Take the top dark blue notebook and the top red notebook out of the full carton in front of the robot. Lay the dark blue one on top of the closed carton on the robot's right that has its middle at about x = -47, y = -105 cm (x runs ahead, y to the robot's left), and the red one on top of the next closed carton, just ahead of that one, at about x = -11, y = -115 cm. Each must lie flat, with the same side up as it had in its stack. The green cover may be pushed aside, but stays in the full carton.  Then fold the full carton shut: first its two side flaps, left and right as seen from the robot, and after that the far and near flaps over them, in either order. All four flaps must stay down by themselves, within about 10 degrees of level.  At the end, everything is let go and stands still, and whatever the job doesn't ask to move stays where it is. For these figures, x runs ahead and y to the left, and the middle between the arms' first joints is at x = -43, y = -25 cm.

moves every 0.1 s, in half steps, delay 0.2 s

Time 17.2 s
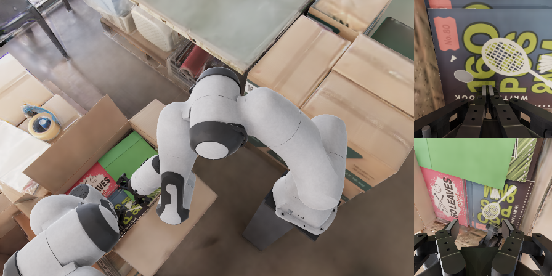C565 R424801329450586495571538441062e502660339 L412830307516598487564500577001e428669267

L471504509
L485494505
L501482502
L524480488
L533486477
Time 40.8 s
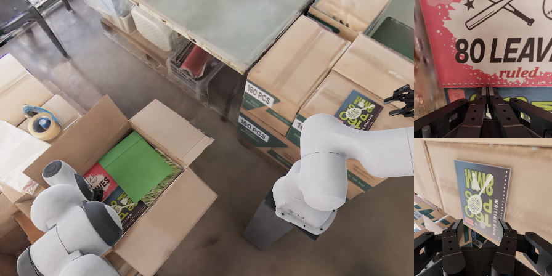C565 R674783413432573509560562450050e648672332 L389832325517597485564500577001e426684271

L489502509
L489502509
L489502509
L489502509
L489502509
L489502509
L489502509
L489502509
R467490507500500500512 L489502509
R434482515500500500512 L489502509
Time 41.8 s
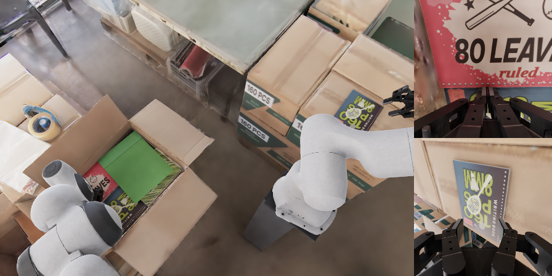C565 R674784413432573509560562450050e648672332 L389832325517597485564500577001e426684271

R392472524500500497510 L489502509
R379468525e457414505 L489502509
R372472523499502493500e446406514 L489502509
R375476523498504489500 L489502509
R372484523497506481500 L489502509
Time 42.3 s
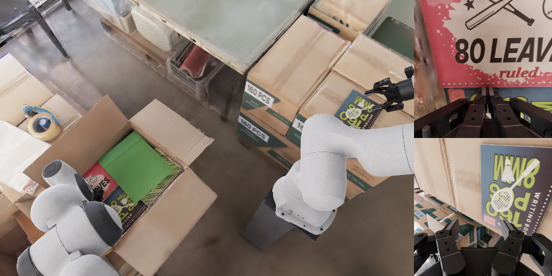C565 R652779418433574508561561450062e642660332 L389832325517597485564500577001e426684271

R372490520496506477500 L489502509
R372494517497508471500e408416540 L489502509
R372494520495508470500e397422552 L489502509
R372496517492506470500 L489502509
R374496516492506472500 L489502509
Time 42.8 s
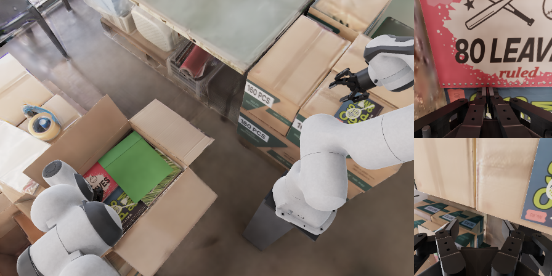C565 R622776424447584508569549446063e627641338 L389832325517597485564500577001e426684271

R379498509495508475500 L489502509
R377498500496506477500 L489502509
R374498492496504480500 L488496510
R375498489497506481500 L488492510
R379500482497504484500 L488484510
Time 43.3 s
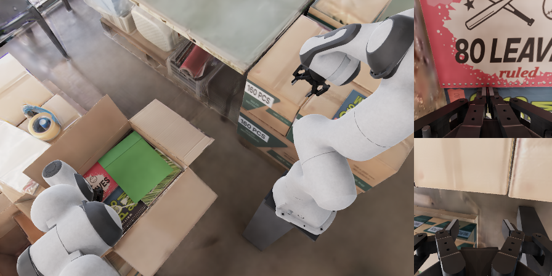C565 R584774429471596505576526440063e599628350 L389832325517597485564500577001e426684271

R378500478495504485500 L488478510
R382500472495504488500 L488472510
R383500471498502489500 L488472510
R385502464498502491500 L486474512
R384502463499502493500 L486476512
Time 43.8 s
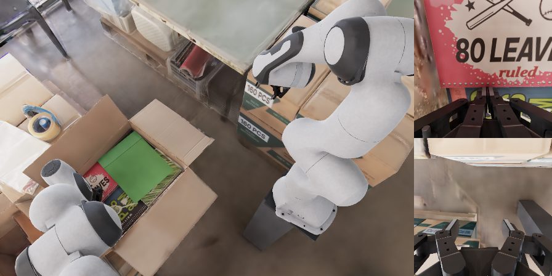C565 R550774424483599502577514438063e579624354 L389829326517597485564500577001e426682271

R385502464498502494500 L486476512
R385500464498502494500 L486474512
R384502463 L485474513
R385504461497500497500 L485474513
R385508459 L485476513
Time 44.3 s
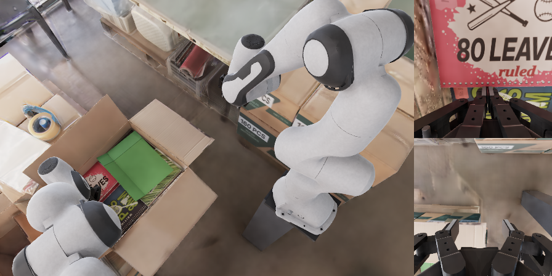C565 R520774415488599501577510437063e569624355 L389826326517597485564500577001e427679270

R385510459497500500500 L485476513
R386512456497500503500 L483476514
R390516455497500505500 L483476514
R390518452497498508500 L482478516
R389520450498498510500e439530521 L482478516
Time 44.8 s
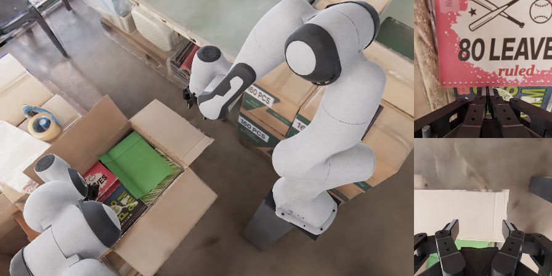C565 R485775402487599498578509438063e558630363 L388821327518597485564500577001e427676270

R389524448499498514500e433532518 L482478516
R388524443499498517500 L480478517
R394528441497498518500 L480478517
R398532445498496520500 L480480517
R394532441500496524500 L480480517
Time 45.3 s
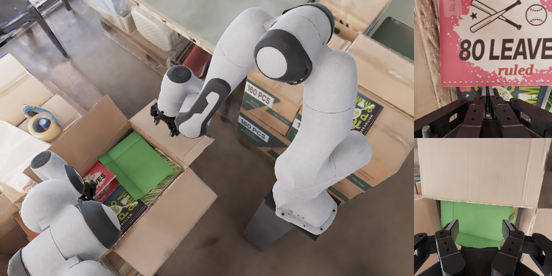C565 R454780386475597495578518440063e542638369 L387816328518597485564500577001e428674269

R394534435498496525500 L480482517
R396534437498496525500 L480482517
R395534440498496525500 L479482518
R395534440499496527500 L479482518
R397534438499496527500 L479484518
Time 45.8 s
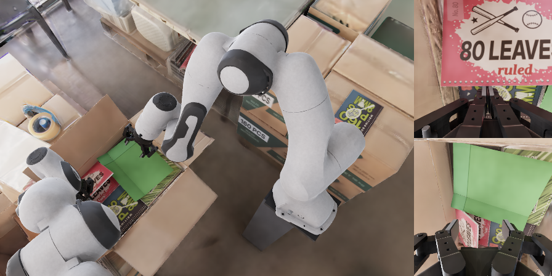C565 R426789369454588492575534443063e522653370 L385812329518597485564500577001e428672269

R406538449498498523500 L479486518
R412540459499498517500 L477486517
R431540478500498513500 L480490514
R443540486501500507500 L485496513
R457542492 L489502509
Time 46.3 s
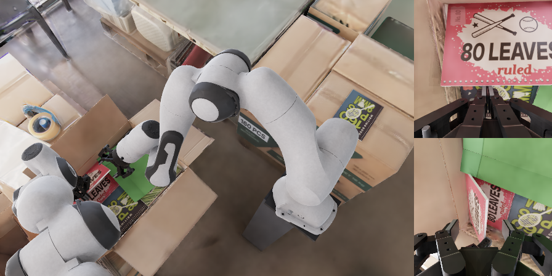C565 R401798353437577488569548445063e506673365 L383809331518597485564500577001e428671268

R458542497 L489504509
R462540498 L491502508
R466538500 L491500508
R477516504 L497494503
R485496507 L502488499
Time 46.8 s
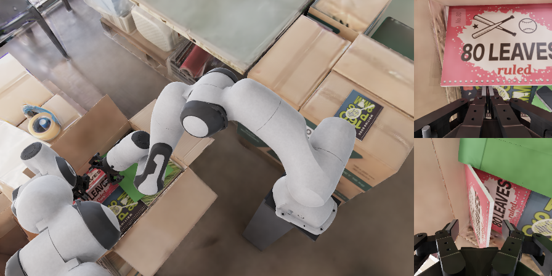C565 R390809351436576489568549446063e500687362 L383808331517597485564500577001e428671268

R486482515 L508482493
R484482519 L514480488
R483484517 L512484490
R485484516 L509488492
R492492507 L505492496
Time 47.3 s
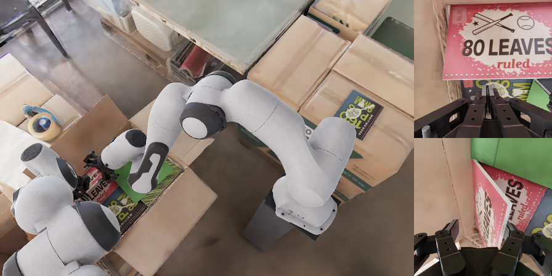C565 R386808353436576489568549445063e499690362 L384806330516598487564500577001e429667267

R497496503 L503494500
L503496500
L503496500
L502496499
L500496500
L502496499
hold
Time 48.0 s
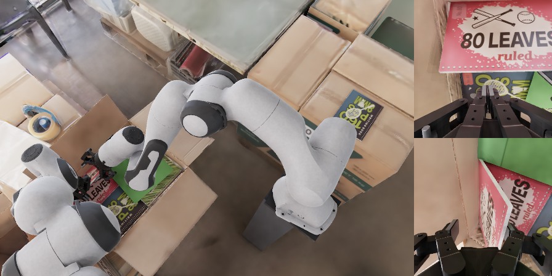C565 R384807355436576489568549445063e500690363 L385805329516598487564500577001e430666267

hold
hold
hold
hold
R501500502500500500460 L512488487
R501500502500500500460 L525476471
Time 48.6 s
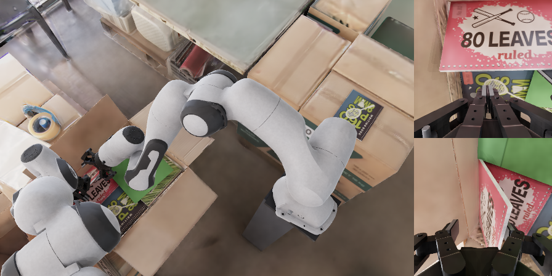C565 R384807355436576489568549445063e500690363 L385804329516598487564500577001e430664266

R500500500500500500460 L535458452503500503499
R500498500500500500460 L533448443505500506499
R500498500500500500460 L532434430508500509499
R500500500500500500467 L529426423509500511499
R502498499500500500476 L530420419510500512499
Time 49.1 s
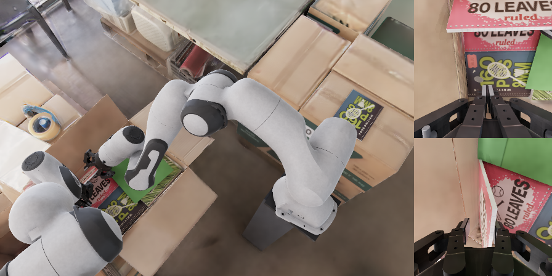C565 R384807355436576489568549445028e500690363 L391795319514598489564500577001e435651259

R503496497500500500485 L530422419510500512499
R511474491500500500494 L527430424510500512499
R518452487500500500494 L524434429508500512499
R525434484498502501494 L518452447505500509499
R531436484 L514464464504500507499
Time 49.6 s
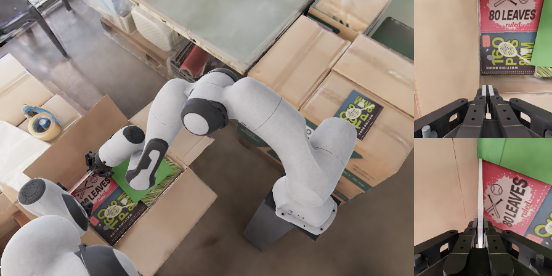C565 R385804354436576488568549446006e501686363 L399775299504600498563499577001e449630240

R544440483 L504486486
R551436485 L499498496
R553430488 L498504501
R552430487
R542446488
